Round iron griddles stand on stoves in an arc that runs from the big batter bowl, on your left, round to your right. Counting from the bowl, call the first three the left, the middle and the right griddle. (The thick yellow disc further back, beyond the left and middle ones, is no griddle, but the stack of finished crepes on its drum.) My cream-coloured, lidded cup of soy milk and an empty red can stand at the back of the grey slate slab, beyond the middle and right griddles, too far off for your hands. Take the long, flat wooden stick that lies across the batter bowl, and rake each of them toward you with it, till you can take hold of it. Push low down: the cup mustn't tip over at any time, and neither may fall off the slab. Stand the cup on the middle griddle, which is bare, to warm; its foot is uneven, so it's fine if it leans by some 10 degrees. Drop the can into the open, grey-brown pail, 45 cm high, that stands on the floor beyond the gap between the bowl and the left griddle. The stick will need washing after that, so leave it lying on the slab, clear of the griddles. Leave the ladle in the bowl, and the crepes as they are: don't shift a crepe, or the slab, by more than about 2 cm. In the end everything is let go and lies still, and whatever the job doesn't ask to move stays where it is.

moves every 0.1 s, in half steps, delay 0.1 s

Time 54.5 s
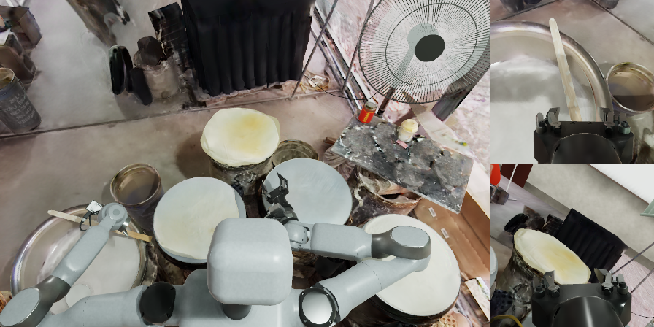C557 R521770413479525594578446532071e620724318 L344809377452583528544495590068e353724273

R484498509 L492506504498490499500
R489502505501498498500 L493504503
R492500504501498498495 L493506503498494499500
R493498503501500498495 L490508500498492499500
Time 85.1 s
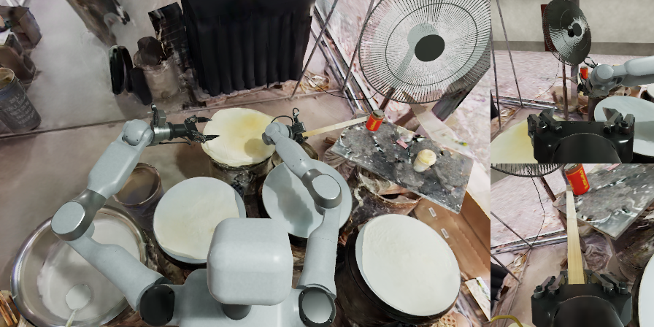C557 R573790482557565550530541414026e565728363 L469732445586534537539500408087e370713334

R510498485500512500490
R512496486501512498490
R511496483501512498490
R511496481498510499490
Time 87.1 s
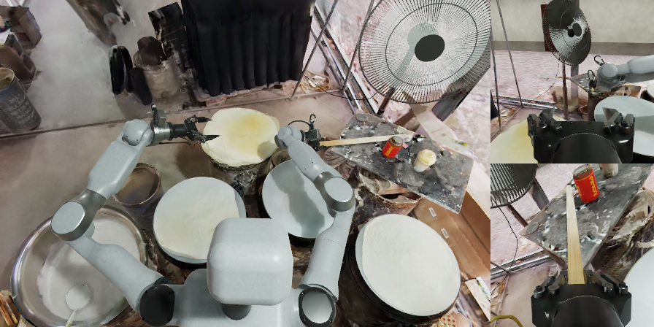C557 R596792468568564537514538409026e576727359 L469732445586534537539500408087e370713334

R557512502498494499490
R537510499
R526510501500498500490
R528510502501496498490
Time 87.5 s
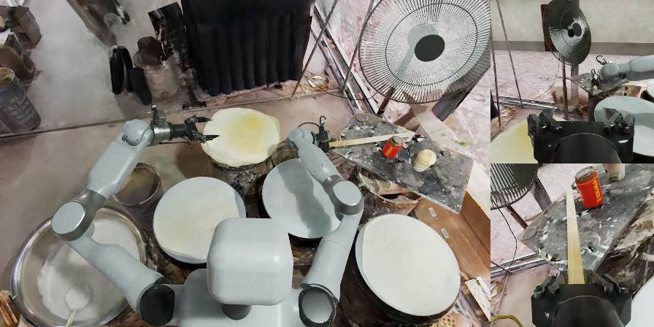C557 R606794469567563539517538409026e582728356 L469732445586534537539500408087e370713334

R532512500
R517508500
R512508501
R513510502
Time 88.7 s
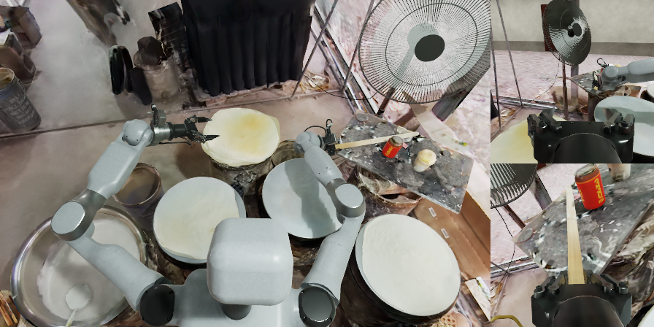C557 R614799470567562540520537409026e584731355 L469732445586534537539500408087e370713334

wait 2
R497500501500500500519
R497500501500500500519
R497500501500500500517
R500500500500500500505
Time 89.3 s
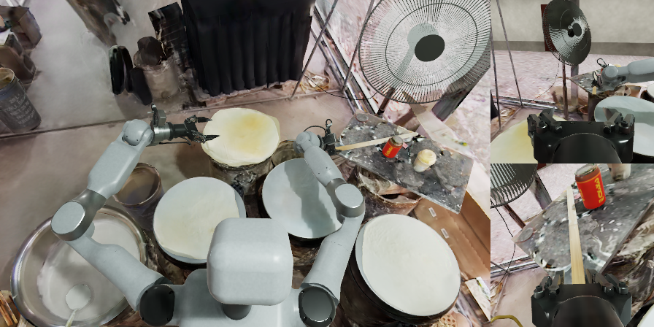C557 R614799470567563540520537409041e584731355 L469732445586534537539500408087e370713334

hold
hold
hold
R497486498
R492472494
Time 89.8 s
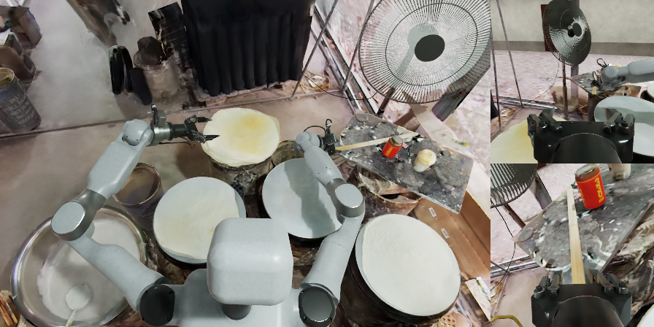C557 R614799470567563540520537409043e584731355 L469732445586534537539500408087e370713334

R490446490501498498510
R489430488501498498510
R507440483500490493513
R525458478499482487508
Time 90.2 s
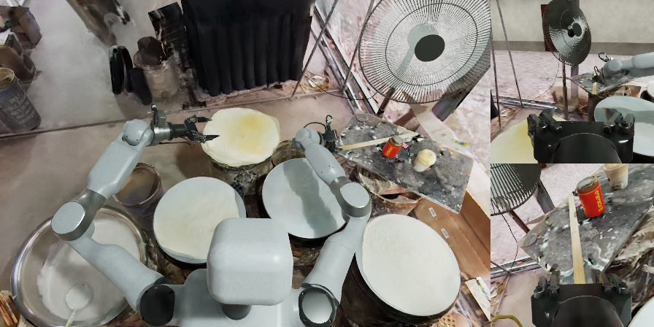C557 R612789467567562541521537410053e588726353 L469732445586534537539500408087e370713334

R551486467497478483510
R555494469498472482506
R535500478496482488500
R537500477496482488506e543484459
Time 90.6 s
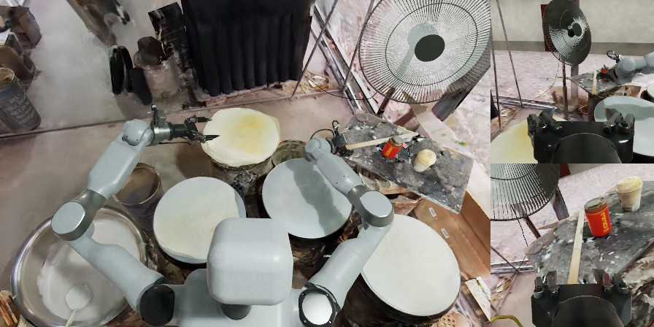C557 R622785462567555550538532413063e601722343 L469732445586534537539500408087e370713334

R543494479497474483505e552482446
R551500472497484486500
R541504475499482487506
R542496480498474484506
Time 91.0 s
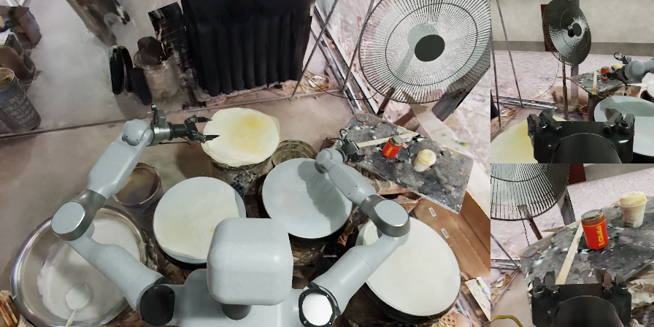C557 R630785458565549558553526419068e610720334 L469732445586534537539500408087e370713334

R551502472496484488500
R543502476496482488506
R543498479497474483505
R551502472498486489500
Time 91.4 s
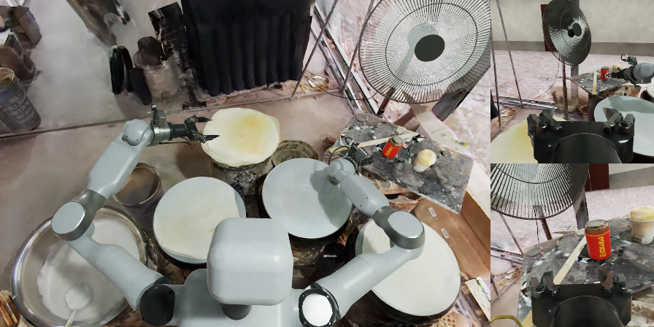C557 R639784454560544567567519429075e617720323 L469732445586534537539500408087e370713334

R544502474498484489506
R538494483498476484505
R555504469497486486500
R535504480498488489506
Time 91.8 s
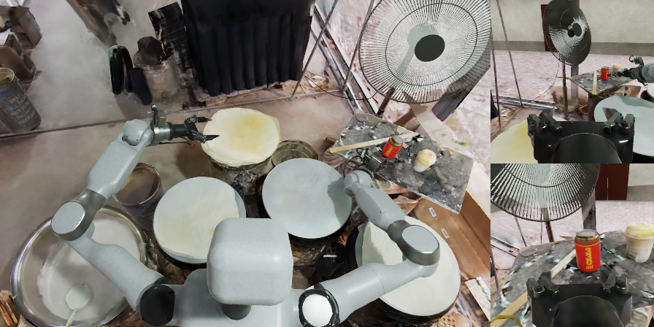C557 R650784449555539574577510437081e623720312 L469732445586534537539500408087e370713334

R525498488498486492505
R534500482498488492500
R529498486500492493500
R520500489499494494500
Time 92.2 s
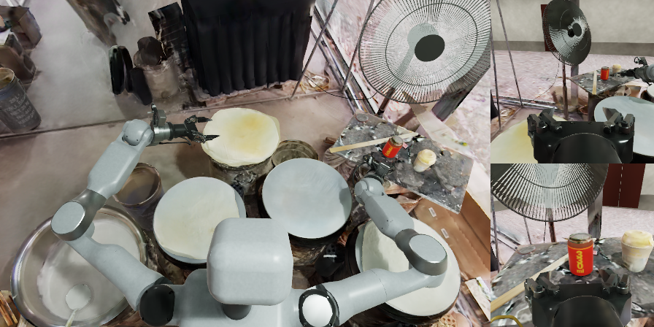C557 R655785446550536579583505445086e625720306 L469732445586534537539500408087e370713334

R512498493
R514498493499496497500
R513498495499494497500
R518500491499496497500
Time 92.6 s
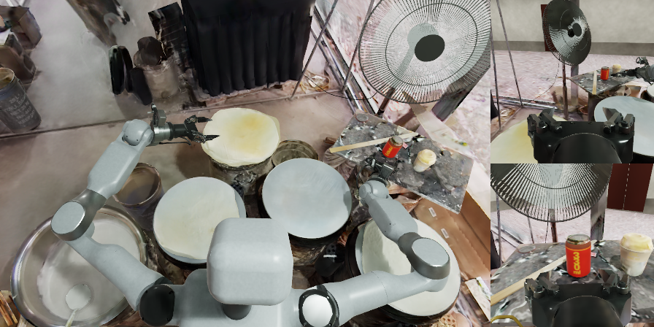C557 R657785445548536580585502448086e626720303 L469732445586534537539500408087e370713334

R517498492501496496500
R514498493501496496500
R512500493
R505500496
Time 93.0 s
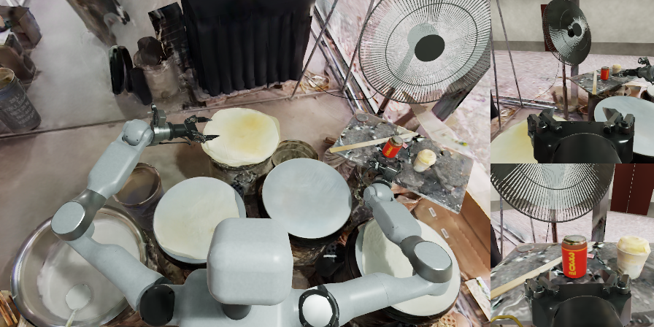C557 R660785444546534582587500451086e627721301 L469732445586534537539500408087e370713334

hold
hold
R505502506
R510506514
R517516528
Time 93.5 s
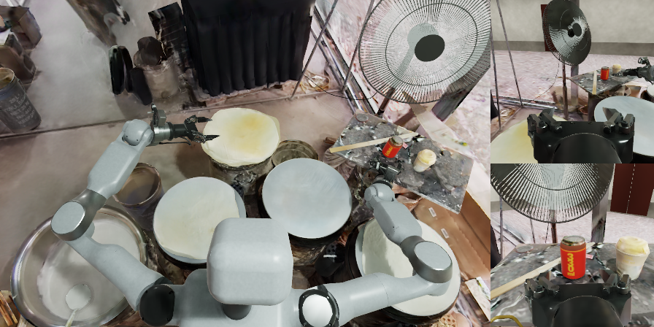C557 R661784445546534582587500451086e626721302 L469732445586534537539500408087e370713334

R523522537
R528524544
R533522544
R531520543
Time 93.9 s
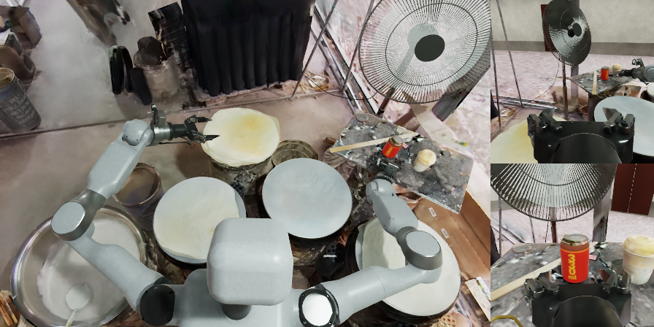C557 R665789453546534582587500451086e624722310 L469732445586534537539500408087e370713334

R530518537
R522514527
R519512522
R515510520
